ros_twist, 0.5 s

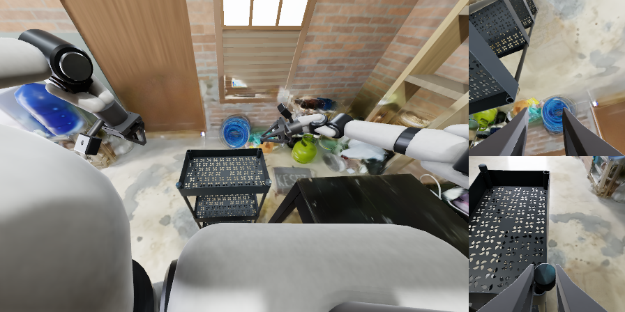R 504 -65 968, -7 91 -40, 100 8 2, 19. L 404 356 1032, 19 -7 -98, 36 93 0, 31. Base. Camera 64 61 1326, 69 -1 -73, 0 -100 2

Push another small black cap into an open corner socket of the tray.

right_twist: {linear: {x: -0.005, y: -0.004, z: -0.006}, angular: {x: -0.01, y: 0.02, z: 0.01}}
right_gripper: {position: 0.000}
left_twist: {linear: {x: 0.000, y: 0.000, z: 0.000}, angular: {x: 0.00, y: 0.00, z: 0.00}}
left_gripper: {position: 0.032}
cmd_vel: {linear: {x: 0.000, y: 0.000}, angular: {z: 0.000}}
